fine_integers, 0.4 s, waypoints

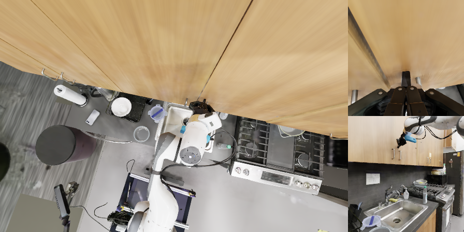R 696 -96 689, 76 -9 -64, -11 -99 0, 0. Camera 460 -4 1379, 18 5 -98, 27 -96 0
69553,-9579,68928,27964,-1501,13087,0

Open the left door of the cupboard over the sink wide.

69727,-9773,69155,28041,-1619,12998,0
